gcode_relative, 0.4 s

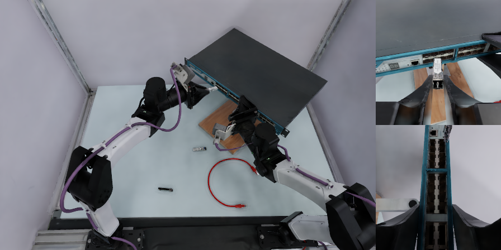R 396 -156 292, 93 38 4, -3 -2 100, 42. L 434 -30 326, 48 -88 3, -88 -48 -2, 13. Camera -124 20 925, 56 2 -83, -2 -100 -3

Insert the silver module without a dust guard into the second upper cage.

T1 G91 G1 X-0.6 Y0.5 Z-0.2 A0.0 B0.0 C0.0 S34.6
T2 G91 G1 X0.2 Y0.5 Z0.2 A0.0 B0.0 C0.0 S0.4
